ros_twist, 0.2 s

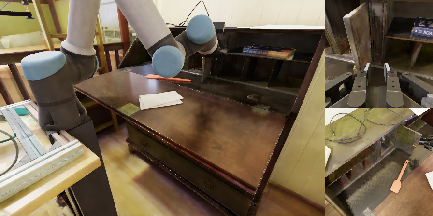R 587 -248 134, 87 27 -42, 30 -95 0, 25. Camera -102 -600 272, 63 61 -48, 69 -72 -1

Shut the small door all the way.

twist: {linear: {x: 0.036, y: 0.045, z: 0.006}, angular: {x: 0.01, y: -0.04, z: -0.02}}
gripper: {position: 0.025}
